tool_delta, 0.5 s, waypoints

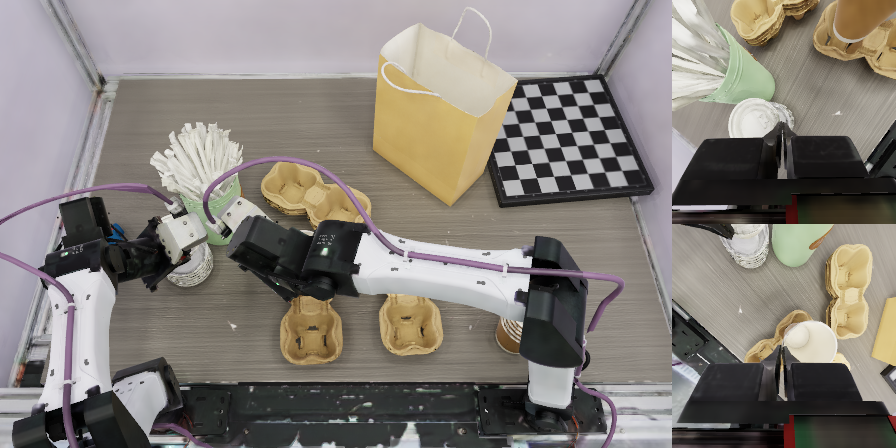R -89 787 358, -39 78 49, 62 -17 77, 4. L -257 826 405, 58 63 52, 49 24 -84, 3. Camera 951, -1 87 49, 100 1 0

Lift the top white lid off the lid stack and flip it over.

R484502535500499500497 L500500500500500500499
